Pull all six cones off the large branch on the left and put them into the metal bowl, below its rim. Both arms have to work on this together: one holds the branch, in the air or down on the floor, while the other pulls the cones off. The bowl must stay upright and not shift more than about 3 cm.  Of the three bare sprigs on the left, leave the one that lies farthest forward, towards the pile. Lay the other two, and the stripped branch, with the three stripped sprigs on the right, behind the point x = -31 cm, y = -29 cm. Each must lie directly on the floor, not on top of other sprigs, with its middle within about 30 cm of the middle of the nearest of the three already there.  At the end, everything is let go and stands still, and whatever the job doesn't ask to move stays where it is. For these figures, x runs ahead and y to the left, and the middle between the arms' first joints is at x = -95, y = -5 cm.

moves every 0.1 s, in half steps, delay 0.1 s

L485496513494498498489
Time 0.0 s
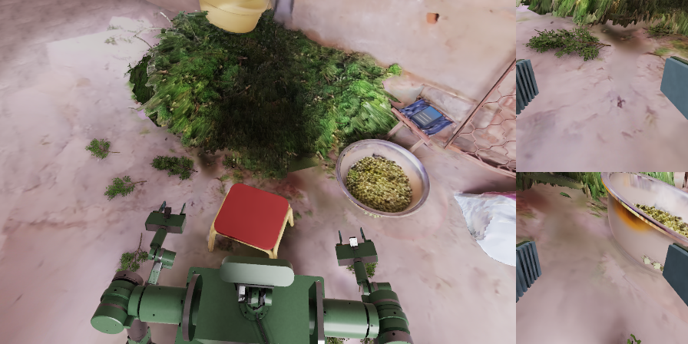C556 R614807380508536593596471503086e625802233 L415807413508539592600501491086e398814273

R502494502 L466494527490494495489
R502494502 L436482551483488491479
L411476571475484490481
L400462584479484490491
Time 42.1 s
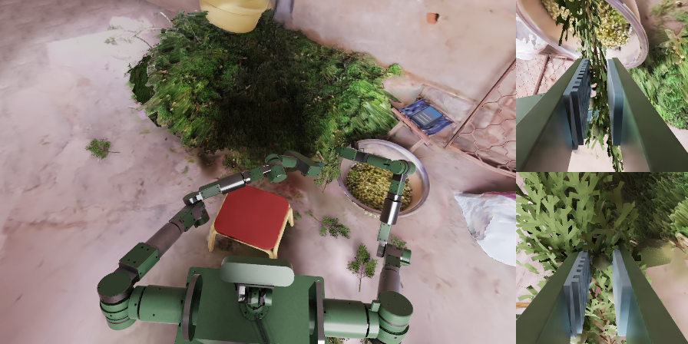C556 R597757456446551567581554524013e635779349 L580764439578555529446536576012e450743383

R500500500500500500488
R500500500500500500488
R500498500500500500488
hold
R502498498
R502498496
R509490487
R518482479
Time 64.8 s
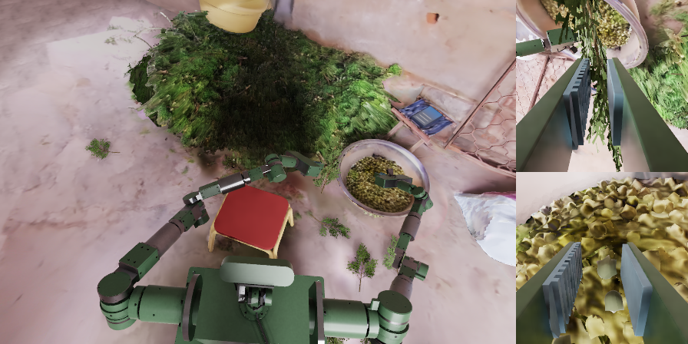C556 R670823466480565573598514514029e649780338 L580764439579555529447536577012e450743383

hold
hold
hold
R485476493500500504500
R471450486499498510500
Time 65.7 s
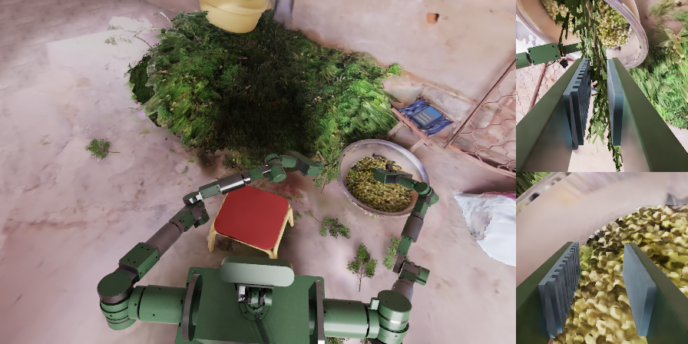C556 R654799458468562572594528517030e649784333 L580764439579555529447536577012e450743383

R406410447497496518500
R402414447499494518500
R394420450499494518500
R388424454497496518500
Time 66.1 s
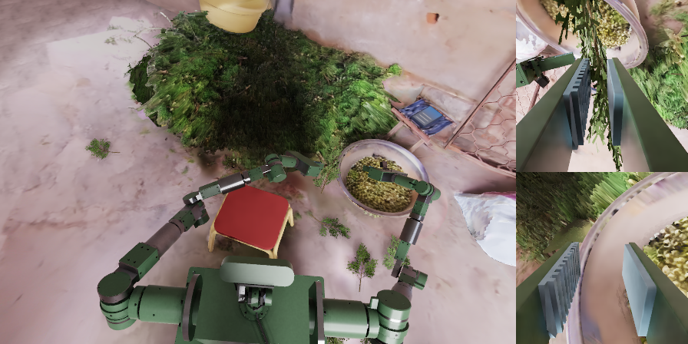C556 R636782448459558570590540519030e647787331 L580764439579555529447536577012e450743383

R381428465498496520500
R377432471500494520500
R402450483499494516500
R427466493499496512500
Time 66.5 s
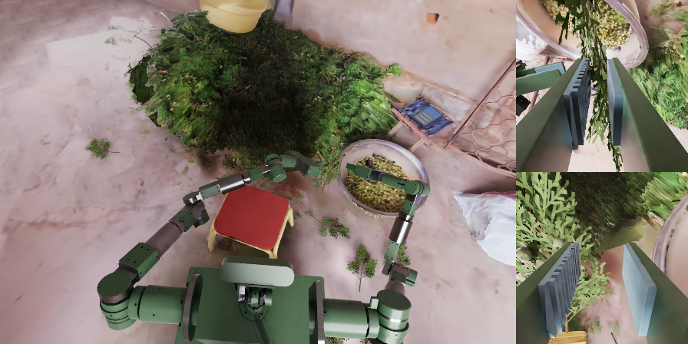C556 R611767441448552568582554521030e640789335 L580764439579555529447536577012e450743383

R464484497
R492496499
hold
hold
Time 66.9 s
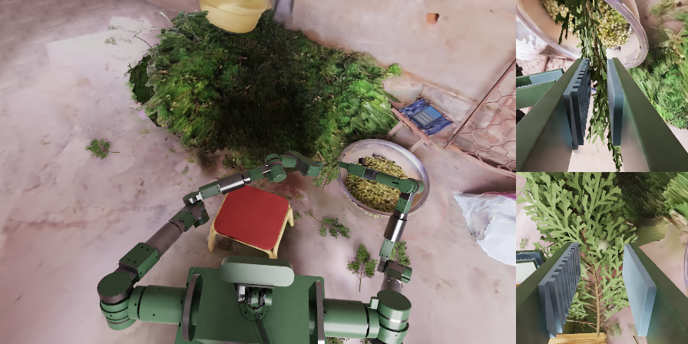C556 R604764440445550567579557522030e636789337 L580764439579555529447536577012e450743383

R493508511
R486516521500500502500
R476524528498498504500
R472528532498498506500
R476520528
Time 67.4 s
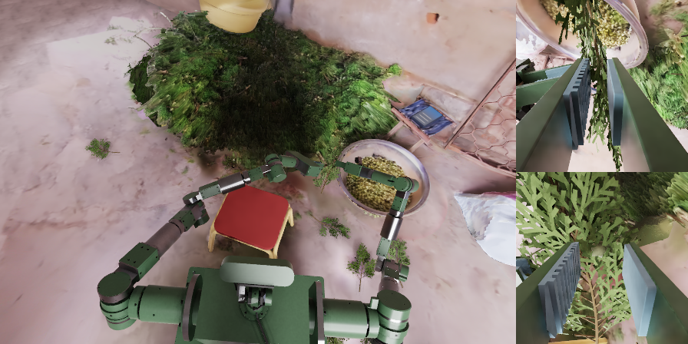C556 R600769446443549566577560522030e633790338 L580764439579555529447536577012e450743383

R481514519
R491508511500498500470
R496502504500498500470
R500498500500500500487
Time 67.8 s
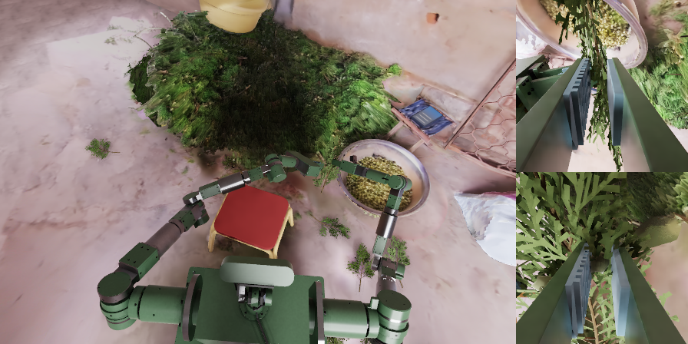C556 R597771448442549565577560522013e631790339 L580765440578555529446536577012e450743383

R500500500500500500487
R502500498500500500487
R506496496
R511490487
R518484479
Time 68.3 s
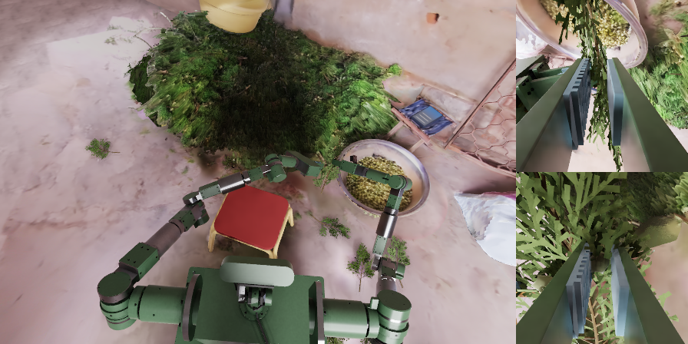C556 R598770447443550565577560522013e632790339 L580764439579554529447536577012e450743383

R522482476
R520482476
R511490487
R504498496
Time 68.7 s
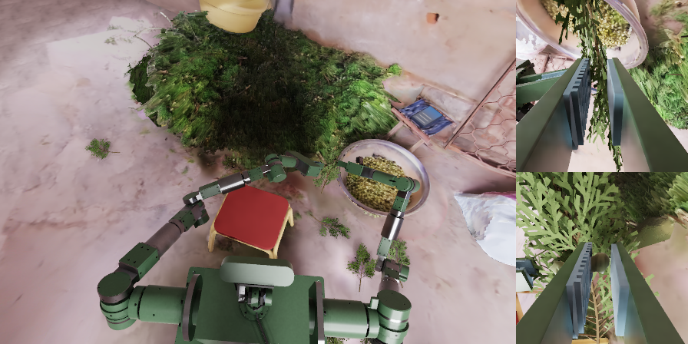C556 R602766443443549566577560522013e635790338 L580765439579555529447536577012e450743383

hold
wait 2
R524508498502502494490
R548518496501502490490
R584534498501504486490
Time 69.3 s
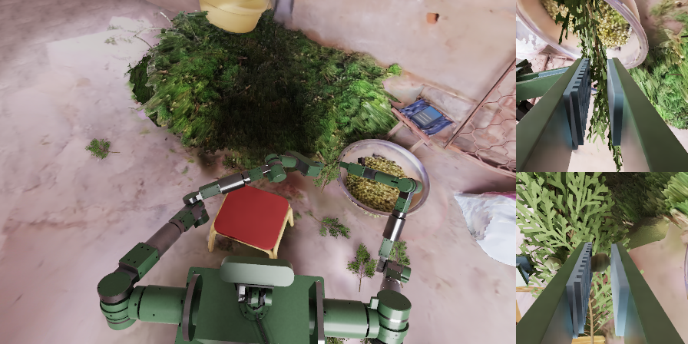C556 R606767443444550566579558522013e637789336 L580765439579555529447536577012e450743383

R612548502502506480490
R619558509502506478490
R618562517500504480490
R614566523501504482490
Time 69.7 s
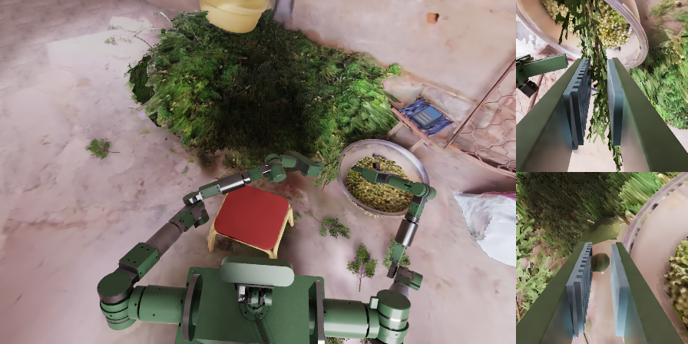C556 R632780444456558569588543520013e646788330 L580765439579555529447536577012e450743383

R608570528503506482490
R603578530502506480490
R601582531500506480490
R592588529500506480490
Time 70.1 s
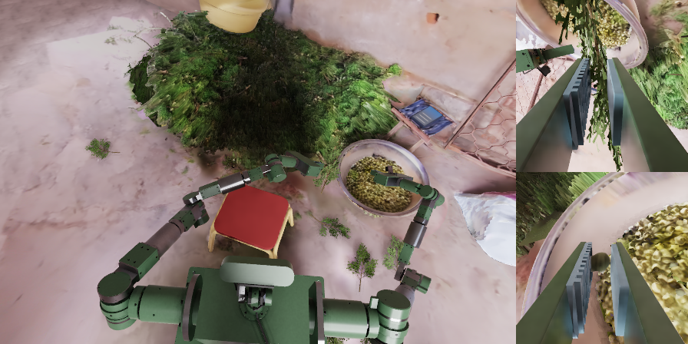C556 R652795450466561571593531518013e651787328 L580765439579555529447536577012e450743383

R586594530502506480490
R566592521503504482490
R549590514501504486490
R525562508501502492514
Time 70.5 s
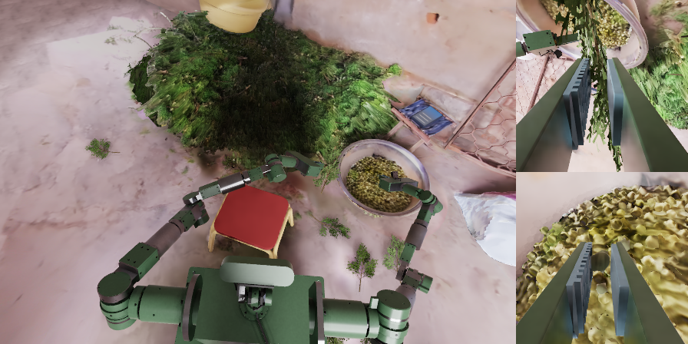C556 R671817456479564574598515514013e652786328 L580765439579555529447536577012e450743383

R506538502500500498506
R500518500500500500510
R500504500500500500508
hold
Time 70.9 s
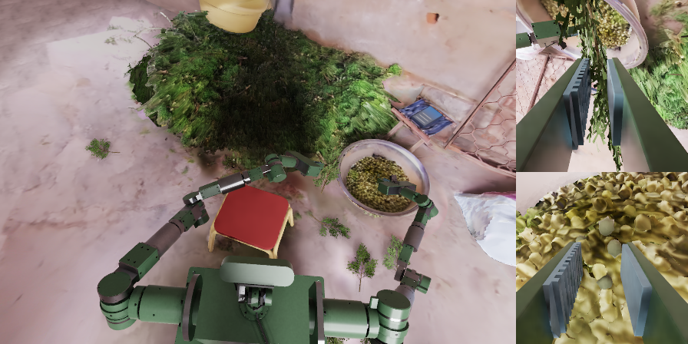C556 R672822457480564574598514514030e651787328 L580765439579555529447536577012e450743383

hold
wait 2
R486478495500498504500
R473454490499498508500
R450426482497498514495
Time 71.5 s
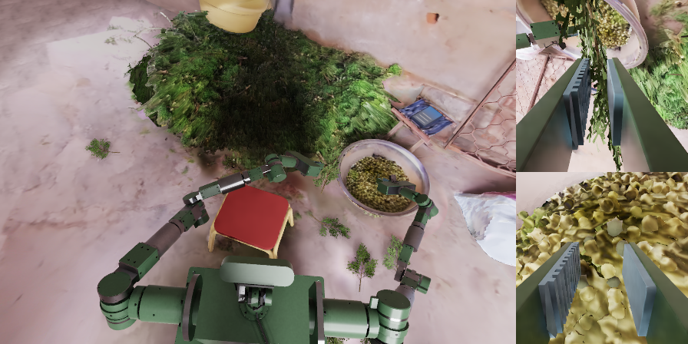C556 R668818455478564573597517515030e651787327 L580765439579555529447536577012e450743383

R430402473497496518495
R419402466499494518500
R415408462499496516500
R409414461497496516500
